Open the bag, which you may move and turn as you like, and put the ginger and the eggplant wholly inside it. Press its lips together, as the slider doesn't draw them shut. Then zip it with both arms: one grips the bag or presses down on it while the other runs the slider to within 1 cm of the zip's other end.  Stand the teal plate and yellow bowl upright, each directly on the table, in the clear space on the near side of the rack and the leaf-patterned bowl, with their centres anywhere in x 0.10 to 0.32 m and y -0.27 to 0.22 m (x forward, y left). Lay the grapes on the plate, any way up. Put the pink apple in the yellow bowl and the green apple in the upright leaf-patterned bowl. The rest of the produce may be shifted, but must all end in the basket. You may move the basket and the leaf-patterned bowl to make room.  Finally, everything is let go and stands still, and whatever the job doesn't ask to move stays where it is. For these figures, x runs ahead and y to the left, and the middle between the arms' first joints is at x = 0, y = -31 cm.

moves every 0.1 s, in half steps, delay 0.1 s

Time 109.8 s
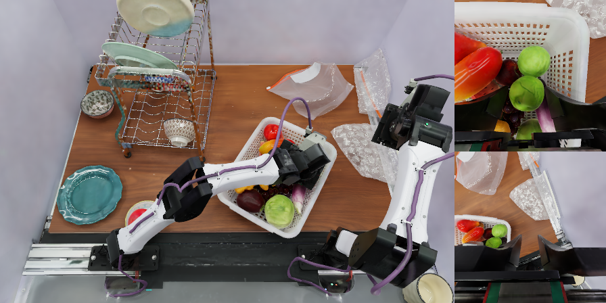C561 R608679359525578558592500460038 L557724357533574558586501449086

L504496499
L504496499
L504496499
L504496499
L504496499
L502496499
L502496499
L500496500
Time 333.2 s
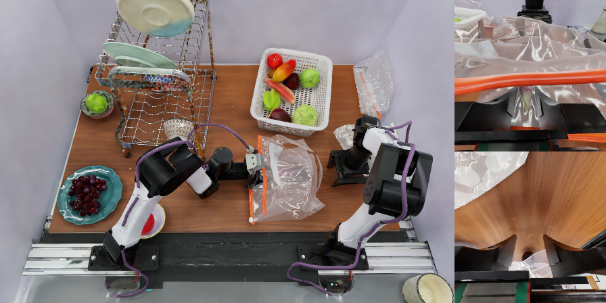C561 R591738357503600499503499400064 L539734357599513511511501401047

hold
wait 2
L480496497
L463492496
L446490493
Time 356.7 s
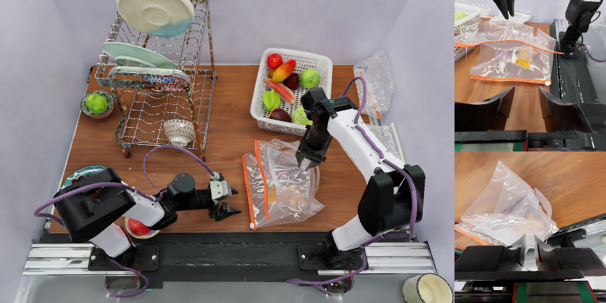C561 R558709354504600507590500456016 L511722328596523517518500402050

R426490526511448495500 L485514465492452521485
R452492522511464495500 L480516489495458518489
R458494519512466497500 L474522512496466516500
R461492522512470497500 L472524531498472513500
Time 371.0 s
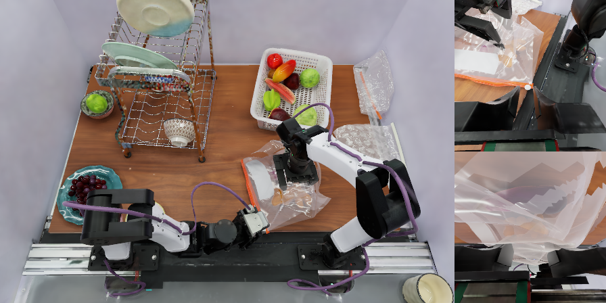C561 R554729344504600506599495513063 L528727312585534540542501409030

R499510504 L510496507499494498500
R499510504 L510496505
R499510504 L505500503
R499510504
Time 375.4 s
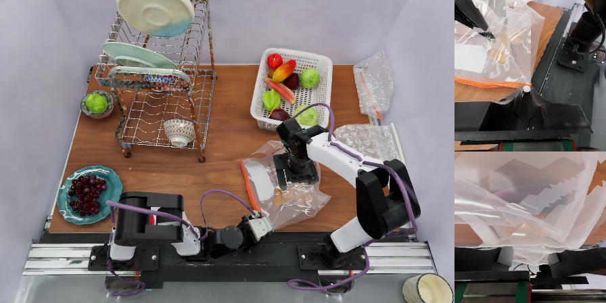C561 R554729344504600506599495513063 L532736312585534541544500410016

R499510504 L500496513501498498484
R499510504 L500496513501498498484
R499510504 L500498513
R500510506 L500498513
R499510504 L500496513
R499510504 L500496513
R500510506 L500496513
R499510504 L500496513
R499510504 L499498511
R499510504 L499498511
R499510504 L500498513
R499510504 L500496513
R499510504 L499496511
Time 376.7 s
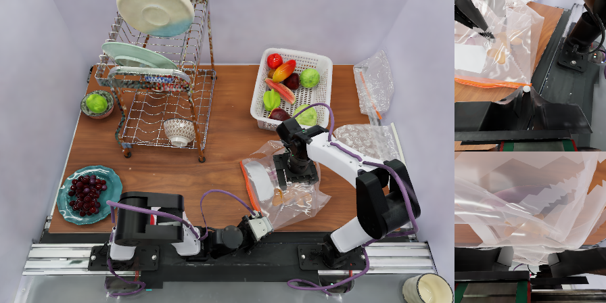C561 R554729344504600506599495513063 L532736312585533541544500410016

R499510504 L499496511
R499510504 L499498511
R499510504 L498488513
R499510504 L498482515
R499510504 L496478522
R499510504 L493474527
R499510504 L491474534
R499510504 L490474538
R499510504 L490474543503494497490
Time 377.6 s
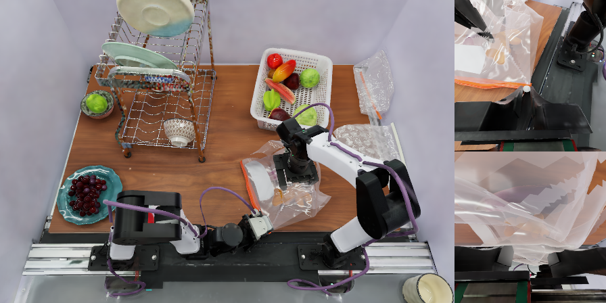C561 R555729344504600506599495513063 L532736312586535538541499409016

R497512505 L489474547505492496490
R497512505 L488472551505490496490
R497512505 L488472551507488494490
R497510505 L489472553507486494490
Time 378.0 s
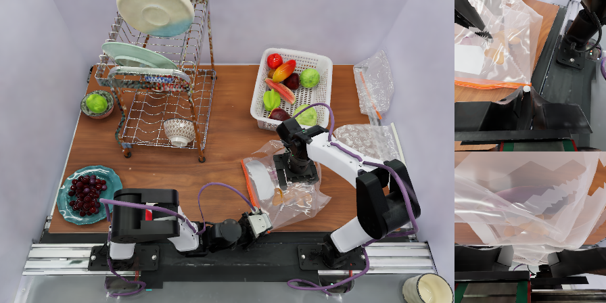C561 R555729344505600506599495513063 L532736312587536534538498407016

R497512503 L489472553508484493490
R497512503 L490472553508482493490
R497512505 L490472553509482495490
R497512503 L490472553509482495490
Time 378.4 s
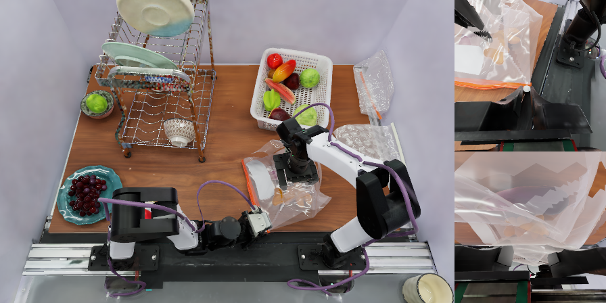C561 R555729344505600506599495513063 L531736312587536533536497407016

R497512503 L490470553509482495490
R497512503 L490470553508480493490
R497512503 L490472551508480493490
R497512503 L490470551508480493490
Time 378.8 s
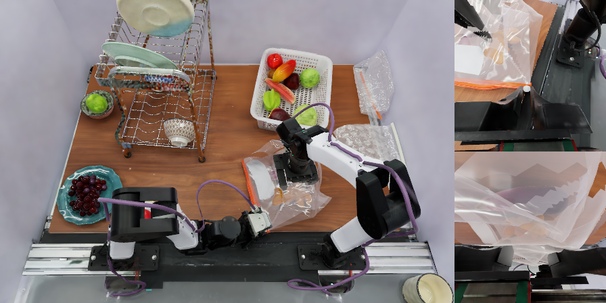C561 R555729344505600506599495513063 L531736313587537532536497407016

R497512503 L490472551508480493490
R497512503 L490470553510480493490
R497512503 L490470551508480493490
R497512503 L490472553508480493490
R497512503 L490472551508480493490
R497512503 L490472551508480493490
R497512503 L490470551510480493490
R497512503 L490470551510480493490
R497512503 L500500500500500500490
R497512503
R497512503
R497512503 L499498504
R497512503 L499498504500498500514
R497512503 L499498504500498500505
R497512503 L499498504
R497512503 L499498504
R497512503
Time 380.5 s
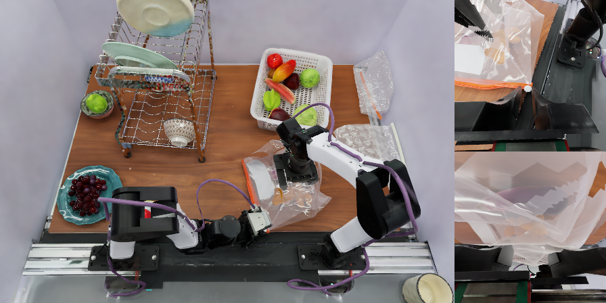C561 R555729344505600506599494513063 L531736313587537532536497407022

R497512503
R497512503
R497512503 L500498500502500499506
R497512503 L500498500502500499506
R497512503 L500498500502500499505
R497512503
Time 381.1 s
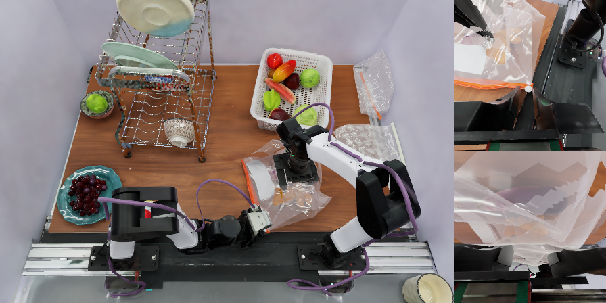C561 R555729344505600506599494513063 L531736314587537534537497407027

R497512503 L501500496
R497512503 L501500496
R497512503 L501486496
R497512503 L498472494
R497512503 L496462495
R497512503 L496454495
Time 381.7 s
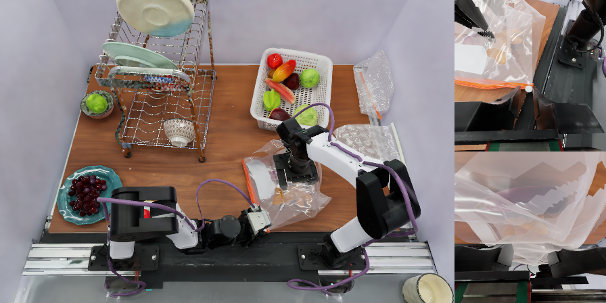C561 R555729344505600506599494513063 L531735314587536534537498407027

R495512504 L495464497501502496500
R494512502 L498474499502502491500
R494512502 L499482498502504487500
R494512502 L499482496504506484500
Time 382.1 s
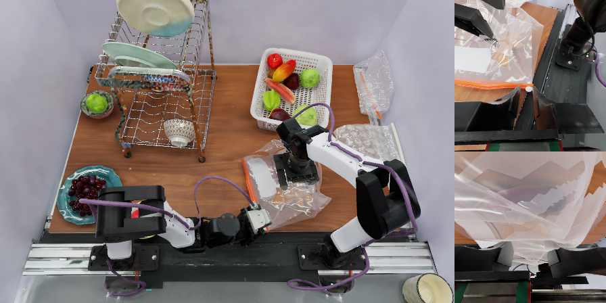C561 R555729344505600506599494513063 L530731314587535534537498407027

R495512504 L501484496505506482500
R494512502 L501488498505506482500
R494512502 L501490498505506482500
R494512502 L502488499505506482500
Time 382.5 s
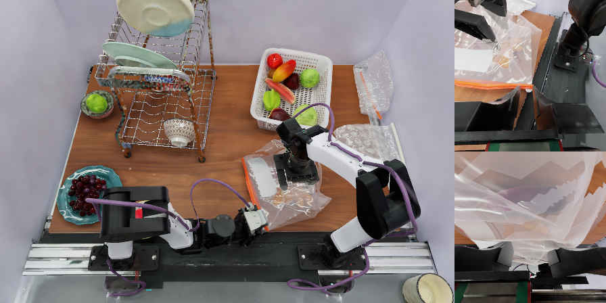C561 R555729344505600506599494513063 L530731313589530534536498407027

R494512502 L502486499504506484500
R494512502 L502486499503504489500
R494512502 L500486500502504491500
R494512502 L500486500500504494500
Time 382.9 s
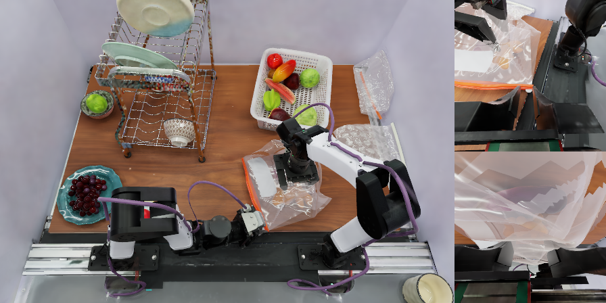C561 R555729344505600506599494513063 L530731313591526533535498406027

R494512502 L500488500500504494500
R495512504 L502490499500502494500
R494512502 L502492499
R494512502 L502494499
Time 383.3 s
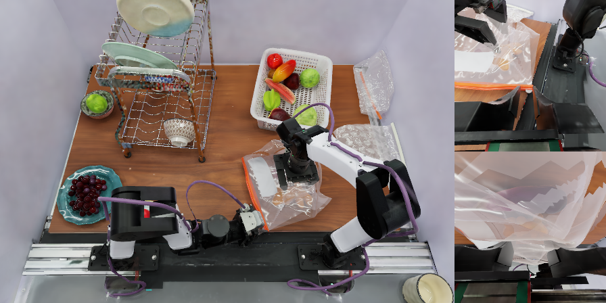C561 R555729344505600506599494513063 L530730313592523532534497406027

R494512502
R494512502
R494512502
R494512502
R494512502
R494512502
R494512502
R494512502 L492498494
R494512502 L483498490499502502500
R494512502 L485486490
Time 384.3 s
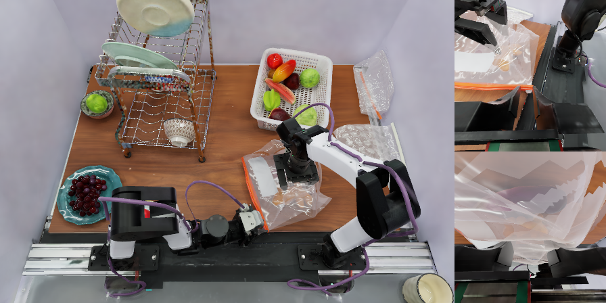C561 R555729344505600506599494513063 L530729313592522532533497406027

R494512502 L487478491
R495512504 L498478494
R494512502 L505492496498502509500
R494512502 L514518498498502515500
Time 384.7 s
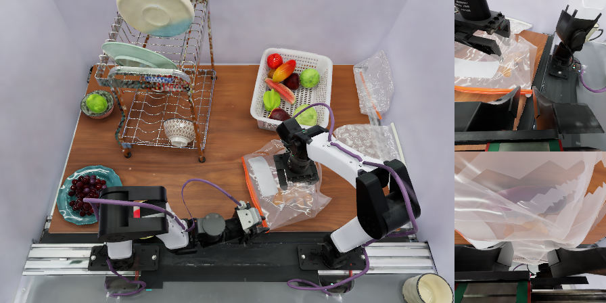C561 R555729344505600506599494513063 L531722313593516532533496406027

R494510502 L523528500496502516500
R494512502 L516540499498502515500
R495512504 L506558498497502518500
R495512504 L493568496497502518500
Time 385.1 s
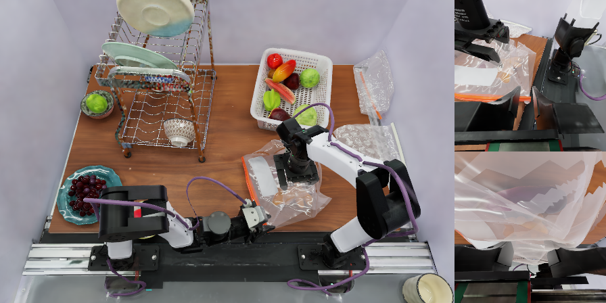C561 R555729344505600506599494513063 L534721314593516532533496406027

R495512504 L493556496498502513500
R495512504 L495544497498502509500
R494512502 L494540495498502507500
R494512502 L493542496498502509500
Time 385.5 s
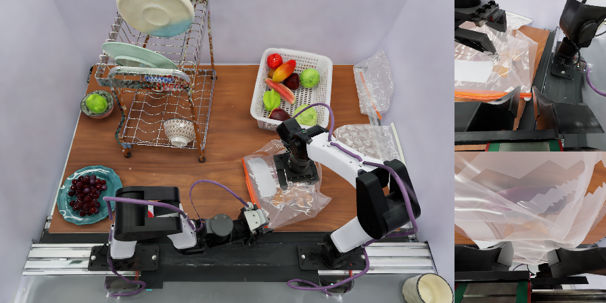C561 R555729344505600506599494513063 L534728314593519532533496406027

R494512502 L493542496498502509500
R494512502 L493542496498502509500
R494512502 L491542496498502509500
R494512502 L491538496498502509500
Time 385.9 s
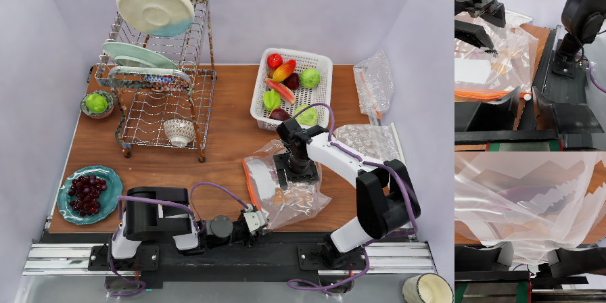C561 R555729344505600506599494513063 L535731314593518532533496406027

R494512502 L490538495497502511500
R495510504 L488546495498502513500
R494512502 L488548495498502515500
R495512504 L486548496496502516500
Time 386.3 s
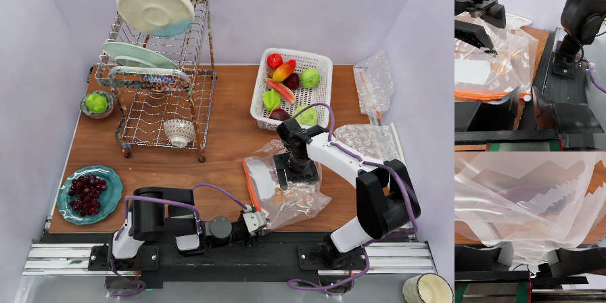C561 R555729344505600506599494513063 L535731314593515532533496406027

R495512504 L486548494497502518500
R495512504 L486548494495502520500
R495512504 L486550494495502520500
R494512502 L484548494495502520500
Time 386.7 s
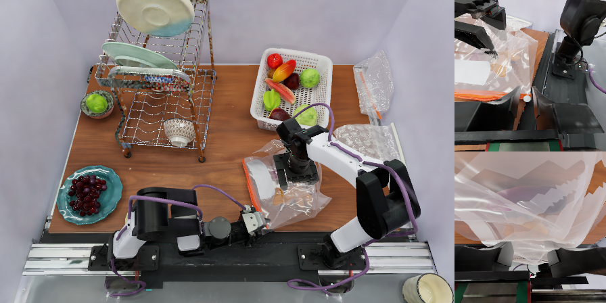C561 R555729344505600506599494513063 L535731314594514532533495406027

R494512502 L484548494495502520500
R494512502 L486548494495502520500
R495510504 L486546494495502520500
R495512504 L486546496495502520500
R497512503 L486544496497502520500
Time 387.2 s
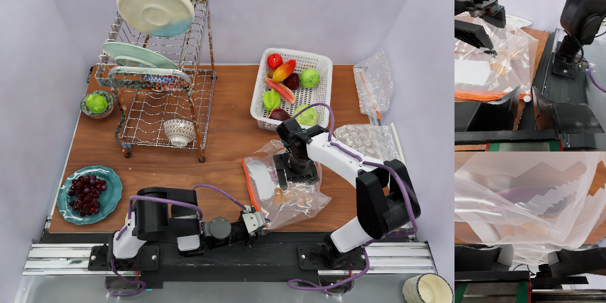C561 R555729344505600506599494513063 L535731314594514532533496406027

R497512505 L486540496497500518500
R497512505 L488536495498500515500
R497512505 L489536497498500515500
R497512505 L489534497498500515500
R497512505 L489534497498500515500
R497510505 L489534497498500515500
R497512505 L489534497498500515500
R497510505 L489534497498500515500
R497512505 L489534497498500515500
R497512505 L489534497498500515500
R497512505 L489534497498500515500
R497510505 L489534497498500513500
R499512504 L486532496498500513500
R497512505 L484532494498500513500
R497512505 L481532493498500515500
R497512505 L479532492498500515500
R497512505 L477530492498500515500
R497512505 L474530491498500515500
R499510504 L473530493498500515500
R499512504 L475530493498500515500
